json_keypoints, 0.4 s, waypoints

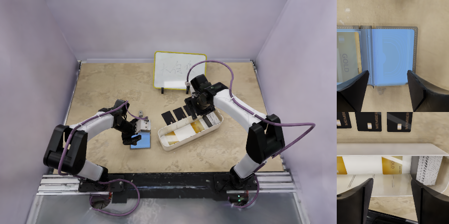R 298 -149 120, 29 11 -95, 41 -91 2, 63. L 217 166 33, -3 -56 -83, -100 -4 6, 63. Camera -159 13 957, 49 -1 -87, -1 -100 1
{"right": {"points": [262.7, -161.4, 233.8, 281.0, -110.8, 118.7, 314.8, -186.8, 120.8]}, "left": {"points": [220.6, 232.4, 132.3, 175.6, 164.0, 35.1, 258.9, 167.4, 30.1]}}

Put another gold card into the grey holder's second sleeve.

{"right": {"points": [243.8, -166.2, 183.7, 268.0, -114.6, 70.1, 301.4, -191.8, 73.3]}, "left": {"points": [220.8, 232.5, 132.3, 175.6, 164.1, 35.1, 259.2, 167.5, 30.1]}}
